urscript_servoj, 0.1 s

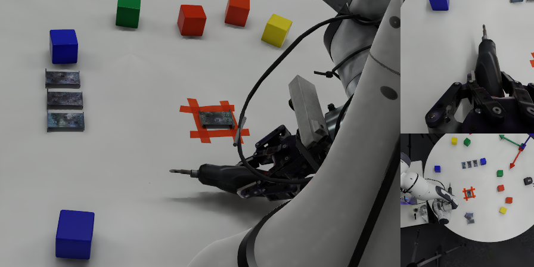R joints -17 22 -16 -139 56 121 19, 385 -102 43, 11 69 -72, 99 -16 0, 43. Camera -121 205 701, 65 -27 -71, -19 -96 20
servoj([-0.3001, 0.3814, -0.2844, -2.4174, 0.9813, 2.1106, 0.3257])
rq_move(125)

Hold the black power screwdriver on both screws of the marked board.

servoj([-0.3059, 0.4433, -0.2742, -2.3853, 1.0080, 2.1231, 0.3001])
rq_move(245)
